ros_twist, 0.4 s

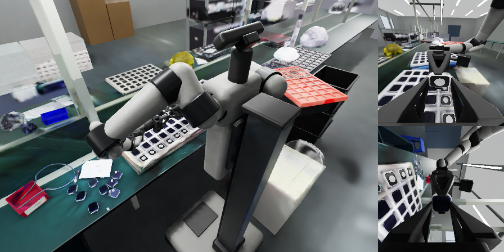R 344 16 207, 0 100 -1, -1 1 100, 37. L 340 29 208, 1 -100 -1, -100 -1 0, 44. Camera -308 476 791, 56 -52 -64, -68 -73 0

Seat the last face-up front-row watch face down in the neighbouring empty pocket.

right_twist: {linear: {x: 0.001, y: -0.001, z: 0.000}, angular: {x: 0.01, y: 0.00, z: 0.00}}
right_gripper: {position: 0.052}
left_twist: {linear: {x: 0.002, y: 0.000, z: 0.000}, angular: {x: 0.00, y: 0.00, z: 0.01}}
left_gripper: {position: 0.000}
